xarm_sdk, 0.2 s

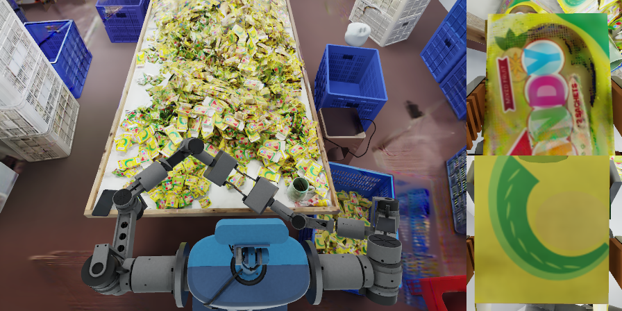R 402 -3 200, 65 76 -7, -72 58 -39, 64. L 427 10 174, -17 -70 -69, 72 -57 40, 55. Camera -123 40 1238, 54 -1 -84, -1 -100 0
right.set_servo_cartesian([401.6, -3.3, 200.1, -100.7, 66.6, -50.4])
right.set_gripper_position(803)
left.set_servo_cartesian([426.6, 10.3, 173.8, 150.2, 37.0, 32.6])
left.set_gripper_position(691)

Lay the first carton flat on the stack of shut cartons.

right.set_gripper_position(847)
left.set_servo_cartesian([426.6, 10.3, 173.8, 150.3, 37.1, 32.6])
left.set_gripper_position(662)
